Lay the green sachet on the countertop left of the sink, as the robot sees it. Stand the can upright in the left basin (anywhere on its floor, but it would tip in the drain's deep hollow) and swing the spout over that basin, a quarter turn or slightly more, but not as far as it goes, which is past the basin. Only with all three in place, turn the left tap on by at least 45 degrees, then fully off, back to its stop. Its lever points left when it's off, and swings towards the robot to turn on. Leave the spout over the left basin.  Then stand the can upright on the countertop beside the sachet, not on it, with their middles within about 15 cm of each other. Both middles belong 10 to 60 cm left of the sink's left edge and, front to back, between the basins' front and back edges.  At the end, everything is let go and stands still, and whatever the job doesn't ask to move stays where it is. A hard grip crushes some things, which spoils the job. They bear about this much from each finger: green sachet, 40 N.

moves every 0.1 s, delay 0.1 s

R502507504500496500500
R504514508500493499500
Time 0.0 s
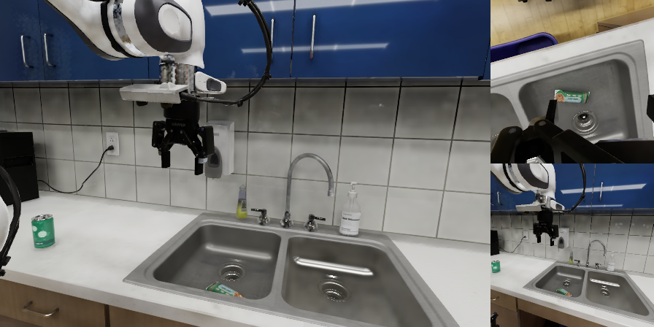C509 R464530380498600507410495543088e414445269

R508526515499487499500
R512535521499482499500
R513534521499483499500
R515537522499482498500
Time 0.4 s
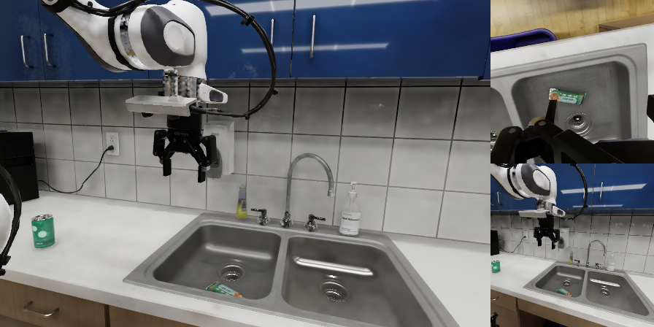C509 R465538384497600506405495531088e417443274

R517538524499481498500
R515532521499482498500
R516533523499481498500
R517534525499480497500
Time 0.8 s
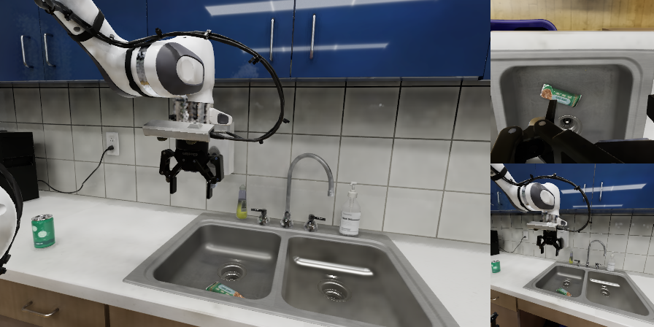C509 R467549389497600505401496515088e421441284

R517528524499482498500
R518531526499482498500
R519534528499480498500
R517530526499483499500
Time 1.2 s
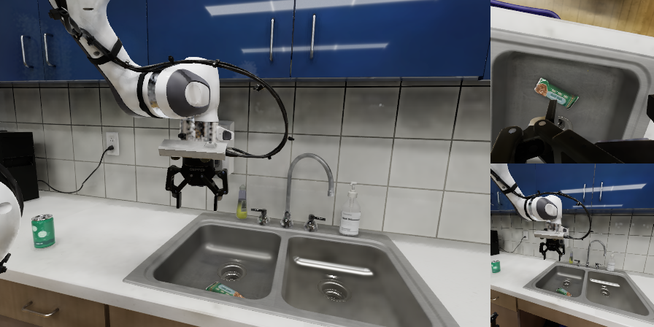C509 R471558394498600503400498497088e425440295

R516533528499482499500
R516535530500481500500
R514530528500483500500
R515533529500482500500
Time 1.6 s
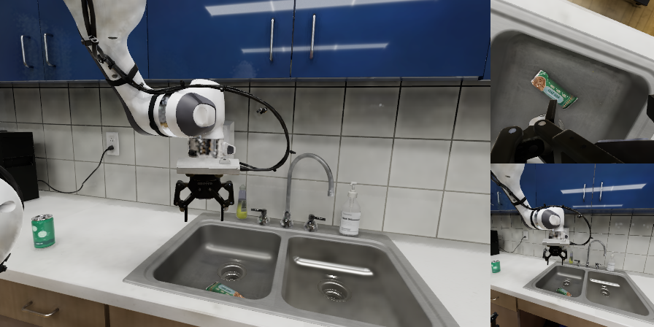C509 R474569400499600502402499479088e428442308

R517535530500481500500
R515530528500483500500
R516533529500482500500
R517536531500481500500
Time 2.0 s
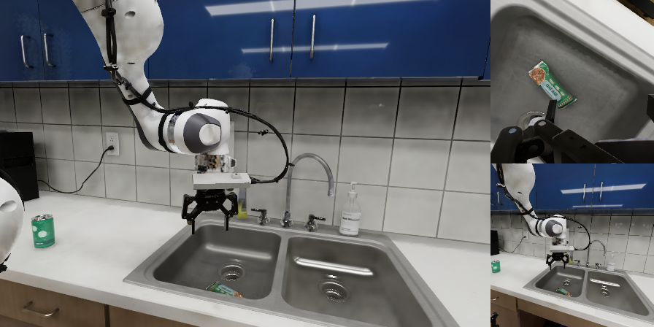C509 R477578405499600500407499463088e431445320

R514531529500483500500
R515534531500482500500
R515537532500481500500
R514532530501483500500
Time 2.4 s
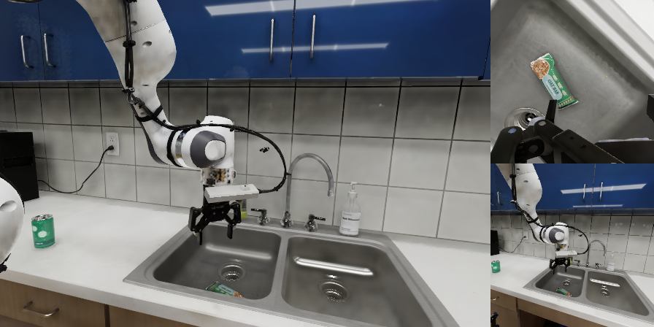C509 R480588411499600498415499447088e434450331

R516535530501483500500
R517537531501482501500
R516532529501484501500
R516536529501484501500
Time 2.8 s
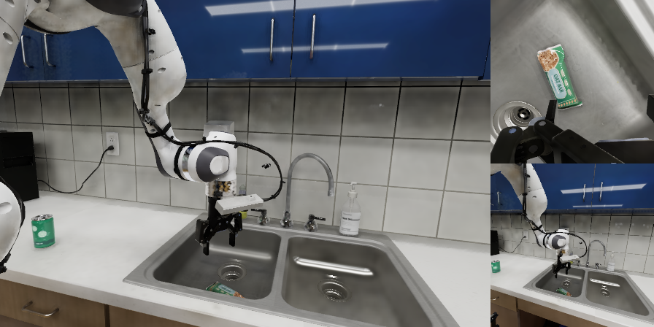C509 R483598416500600497426498433088e437457341

R515539529501484501500
R513536527501486501500
R512540525501488501500
R511541523501489501500
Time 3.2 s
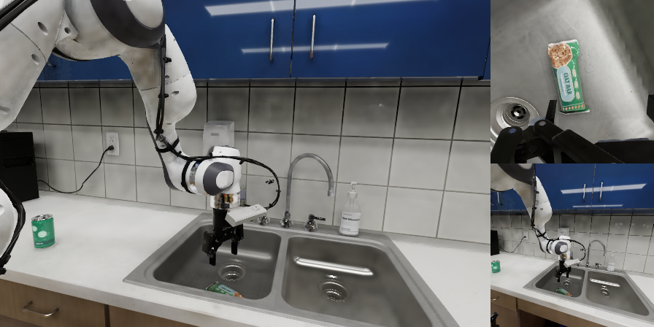C509 R486609421500600496436497423088e441464349

R510541521502490501500
R509537518502493501500
R508532515502495501500
R507525514502497501500
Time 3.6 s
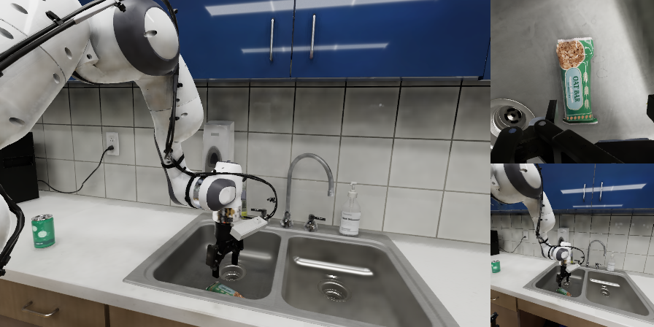C509 R487620424500600495441496419088e444472355

R506520513502497500500
R506515512503498500500
R505512511503498500500
R505511510502498501500
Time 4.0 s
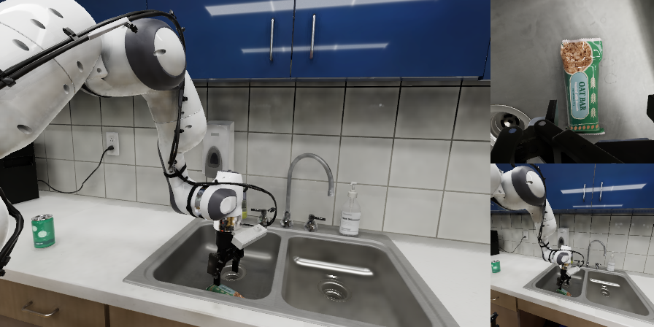C509 R487626425500600495442496418088e446476358

R505510510502498501500
R505510510502498501500
R504509510
R504506509
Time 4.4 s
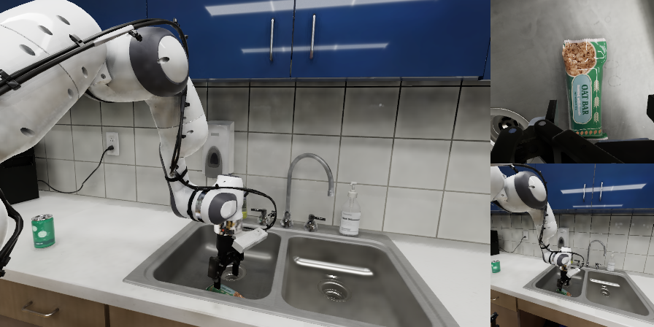C509 R488629425500600495443496418088e446478359

R504503509
R504501509
R504500509
R503500508
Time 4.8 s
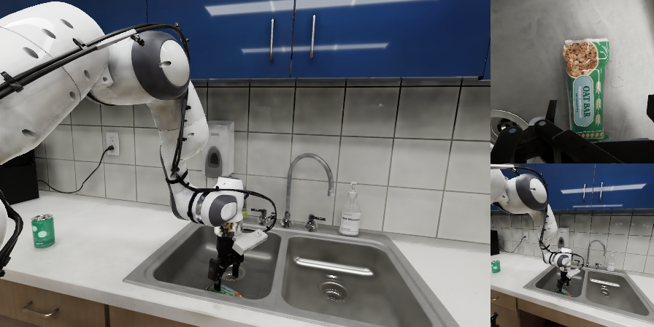C509 R488629425500600495443496418088e447480360

R503500507
R502501504
R501501502
hold
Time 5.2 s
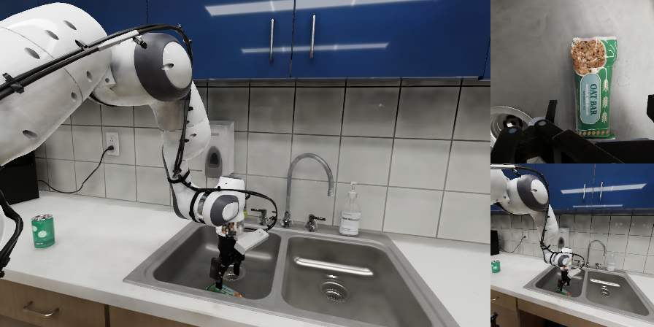C509 R489629427500600497444497417088e448480360

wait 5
R499508500
R498515500500501500500
R498521501
R498522502500502500500
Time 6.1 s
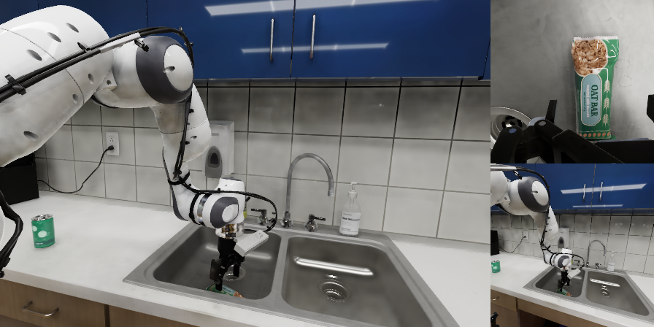C509 R488632427500600497444497417088e448482361

R499520502
R500516503
R500513503
R500511503500503500500
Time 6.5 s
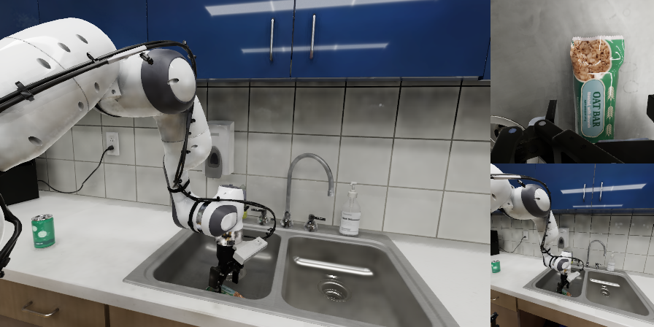C509 R488637427500600496444497417088e449485363

R499510503500503500500
R499510503500503500500
R499507502501503500500
R500505502501503500500
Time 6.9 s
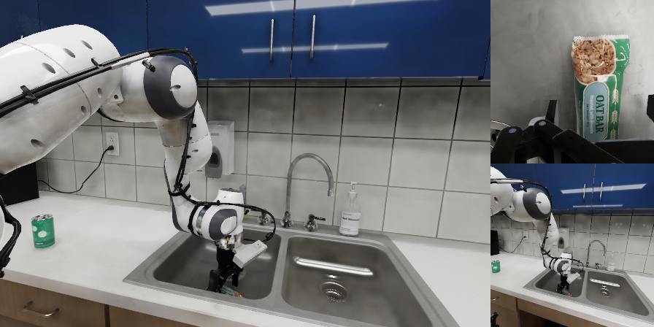C509 R488640427499600497444497417088e449487363

R500502502
hold
hold
hold
hold
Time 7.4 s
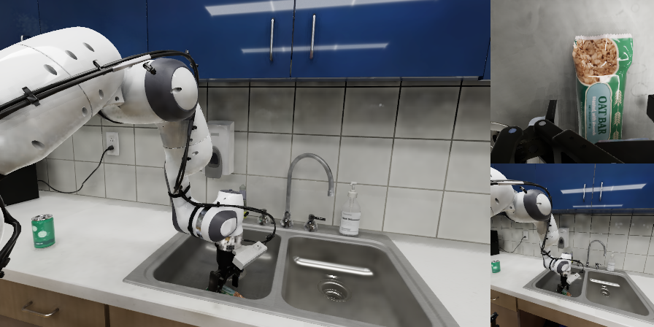C509 R488640427499600497443497418088e450488364

hold
hold
hold
hold
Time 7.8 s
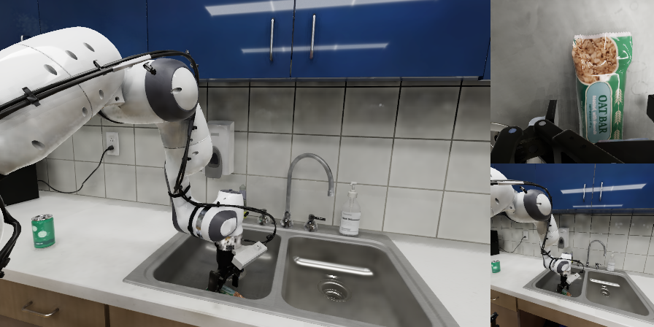C509 R487640428499600497442497419088e450488364

R500500500499500500460
R500499500499500500460
R500499499499500500460
R500499499499499500460
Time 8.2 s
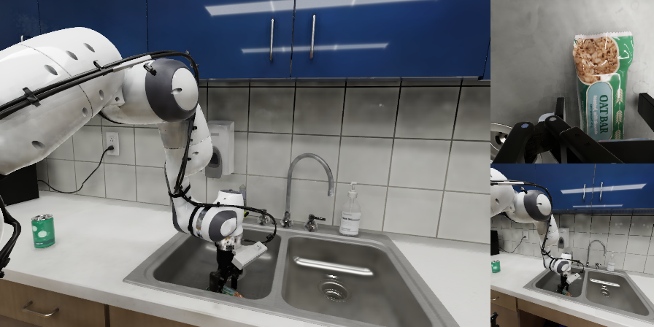C509 R488640428499600497441497419064e450488364

R500499498499499500460
R500499498499499500460
R500499498499499500460
R499499498499499500462
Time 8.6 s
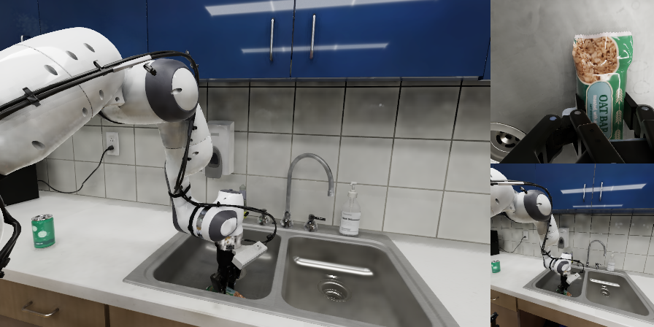C509 R488640428499600498441498419039e450488364

R499499498499499500462
R499499498499499500462
R500499498
hold
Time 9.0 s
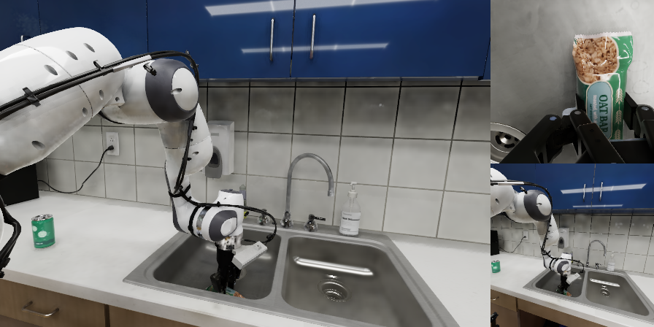C509 R488640428499600497442497419039e450488364

hold
hold
hold
hold
